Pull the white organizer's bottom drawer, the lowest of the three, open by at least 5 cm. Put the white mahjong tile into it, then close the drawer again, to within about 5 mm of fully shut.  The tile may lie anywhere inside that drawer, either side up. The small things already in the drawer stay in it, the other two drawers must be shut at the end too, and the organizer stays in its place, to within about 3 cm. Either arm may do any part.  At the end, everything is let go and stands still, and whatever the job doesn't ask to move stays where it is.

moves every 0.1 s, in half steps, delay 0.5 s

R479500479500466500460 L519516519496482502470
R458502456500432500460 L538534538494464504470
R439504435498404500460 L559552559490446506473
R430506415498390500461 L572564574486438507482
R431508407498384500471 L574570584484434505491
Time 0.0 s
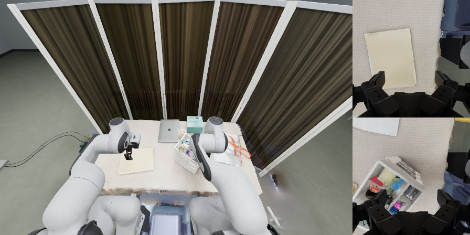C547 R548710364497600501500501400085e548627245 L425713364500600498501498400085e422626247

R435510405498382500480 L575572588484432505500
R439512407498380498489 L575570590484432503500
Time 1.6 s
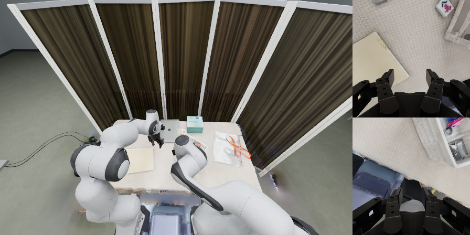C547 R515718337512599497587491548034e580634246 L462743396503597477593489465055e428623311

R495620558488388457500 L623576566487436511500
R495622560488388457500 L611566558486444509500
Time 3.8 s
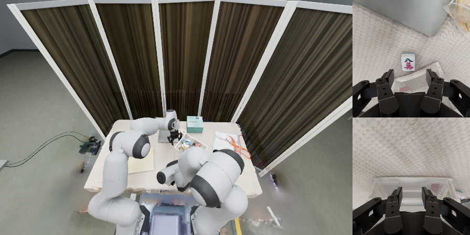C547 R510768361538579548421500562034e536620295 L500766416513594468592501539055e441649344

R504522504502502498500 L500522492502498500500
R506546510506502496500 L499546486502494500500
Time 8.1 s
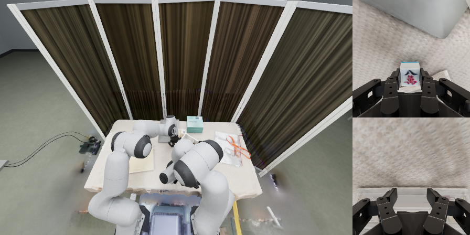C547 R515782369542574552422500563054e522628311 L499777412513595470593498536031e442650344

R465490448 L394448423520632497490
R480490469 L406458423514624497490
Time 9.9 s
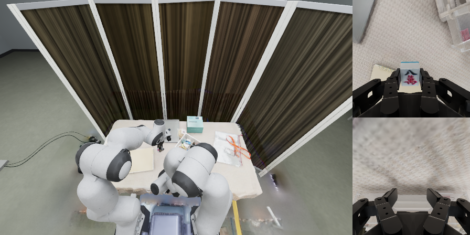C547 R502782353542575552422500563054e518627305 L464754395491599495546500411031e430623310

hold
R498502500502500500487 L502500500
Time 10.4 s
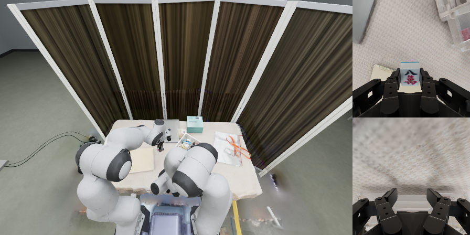C547 R503781354542575552422500563054e519627305 L464755395491599495546500411031e430623310

R485500483494502506500 L492502500500532500490
R500500500500500500500 L500500500500500500490
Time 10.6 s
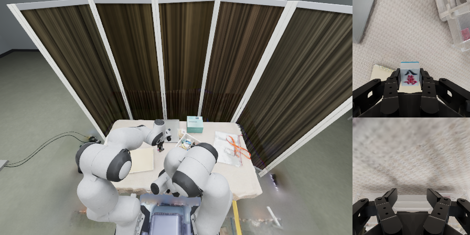C547 R503781354542575552422500563053e519627305 L464755395491599495546500411031e430623310

R500500500 L500500500500500500490
R504502500 L500500498500494500490
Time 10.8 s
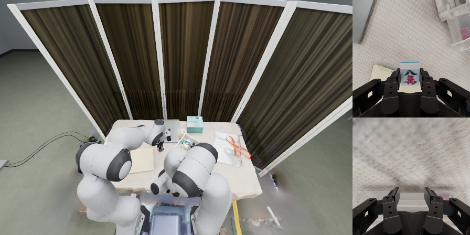C547 R503781354542574552422500562042e519627305 L464755395491599495546500411031e430623310

R502506498
R493506484492502506500 L492502496500524500490
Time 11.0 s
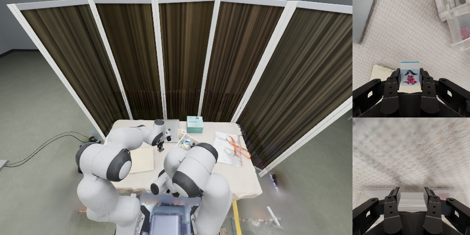C547 R503781354542574552422500562041e519627305 L464755395491599495545500411031e430623310

R483506471485504513500 L484506495500552500490
R472476457475516523500 L474508493500580500490
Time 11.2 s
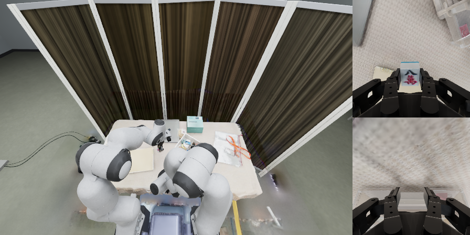C547 R502780354542574553422500562041e519626304 L464755395491599495542500409031e430623310

R465446450468526534500 L465508490500594500490
R476402457460532544500 L463506486500602500490
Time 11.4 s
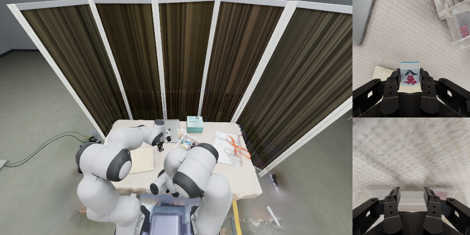C547 R502780354542574553422500562041e519626304 L464755395491599495543500410031e430623310

R488366465457530552500 L463504482500606500490
R517346479459522554500 L471500473502610502490
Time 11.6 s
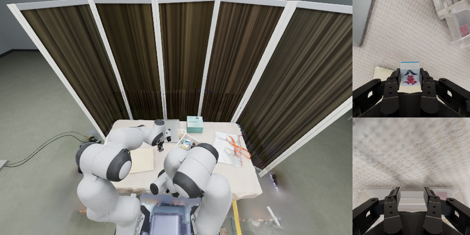C547 R502780353542574552422500563041e520626304 L464755395491599496538500407031e430623310

R542340490465514556500 L478498465502610502490
R562344497469504554500 L497500450502606502490
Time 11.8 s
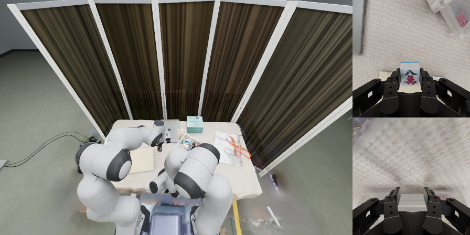C547 R500780351542579545425501566041e522625302 L463756396490599498518499402031e430623310

R576352496470500550500 L511500437502602502490
R582362490472498549500 L529500430504588502490
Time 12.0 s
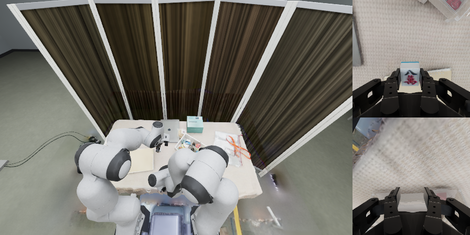C547 R498774348539586532432503573041e530622297 L461757395491600500493499400031e430623310

R581370488472500549500 L538498426504576502490
R591382483472504549500 L550494427508566502490
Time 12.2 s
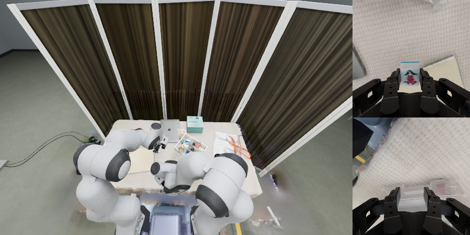C547 R499763347531593519437505578041e542619286 L460758395492600502466499406031e429623309

R599390483472508549500 L559490429510560501490
R607410479472514549500 L578484428516564503490
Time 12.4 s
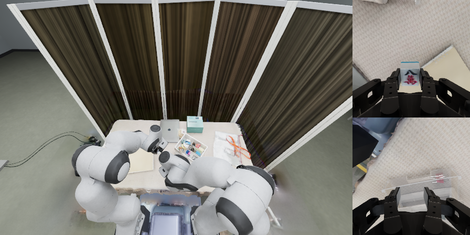C547 R504751349520597511438504579041e558619275 L460759392492600504442499419031e429622307

R613428474474520547500 L594480425520570507490
R601450475478520539500e555580429 L610480424524578507490
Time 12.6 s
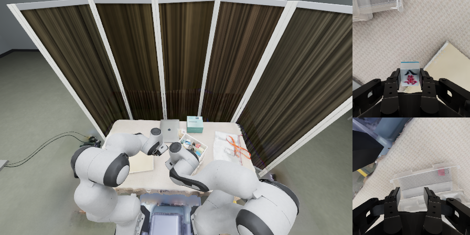C547 R511741349509600503438503579041e571623265 L462760388493600506425499434031e430621305

R587464478482520531500e543568448 L620482426526584507490
R551478487489514521500 L619494436522590505490
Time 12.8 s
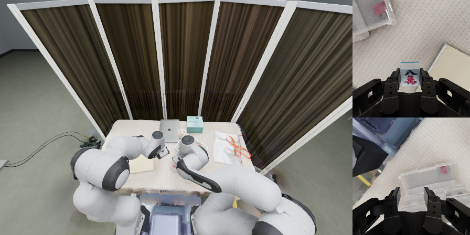C547 R518732348498600495439503579041e581630257 L467761383495599509415500448031e431621302

R528490499494508508500 L613506446518594503490
R516498505 L604522459510596501490
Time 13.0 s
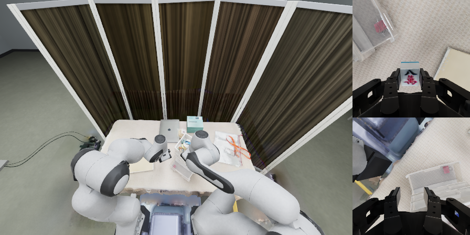C547 R527726346486598488441502581041e587636249 L474760379496599513407501462031e432620299

R512504509e525510515 L602538467504598500490
R513504511498504496500e527510519 L585552480498582500490
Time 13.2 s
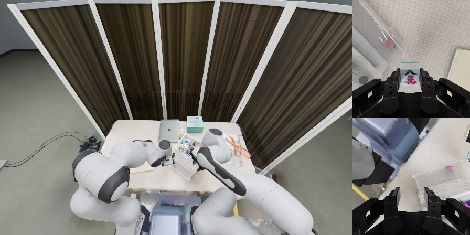C547 R535722343476596483445501584041e591642243 L483759373498598520402502482031e434620296

R511504511 L572562490496566500490
R506500510 L548574502496540500490
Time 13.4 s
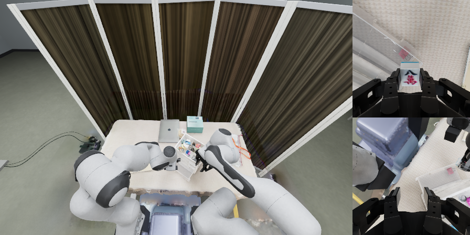C547 R538720342468593482448499585041e593646239 L494759368503597526400501506031e435620295

R504498508 L528582509496522500490
R504498506 L517580511496508500490
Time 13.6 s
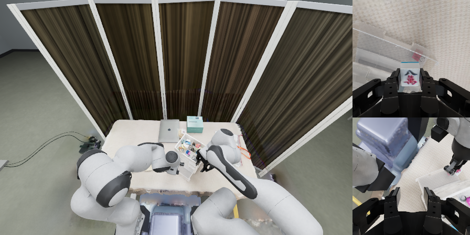C547 R538719341467593482448499585041e594648239 L501759364509595529405500530031e436620297

R502498502e518514507 L513570511
Re518516505 L513556511
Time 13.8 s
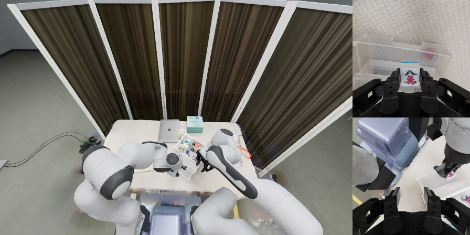C547 R539720341468593481448499585041e595648239 L508762362515595527413499550031e437622303

L513544511
L513528513
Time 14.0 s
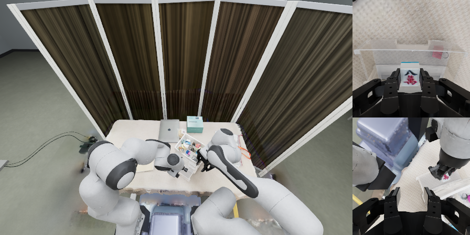C547 R539720342468593481448500586041e596648240 L511766361518595525420499560031e438624310

L511516513
L509506514
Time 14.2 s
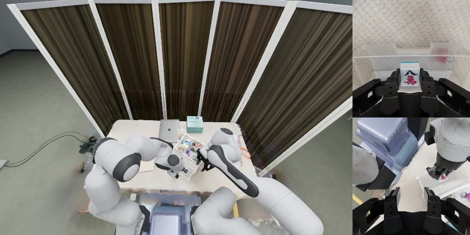C547 R540720343469593481449500586041e597649241 L511772361518596523421500562031e440627316

L505502512
L503500512
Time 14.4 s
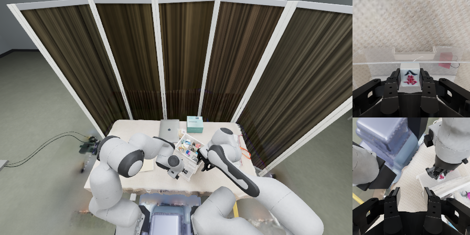C547 R540720343469593481450501586041e598650242 L511776361518596522422500562031e442630320

L503500510
L503500510
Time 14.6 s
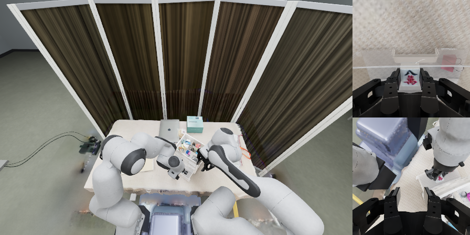C547 R540720343468593481450500586041e599650242 L512778361518596522422500562031e443631322

L504500506
hold
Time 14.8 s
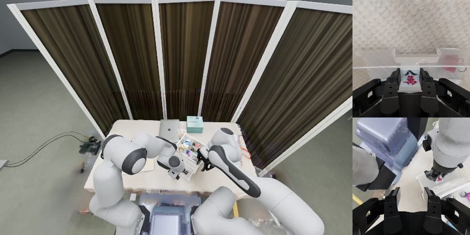C547 R540719343468593481450500586041e599651242 L512779361518596522422501562031e444632323

hold
hold
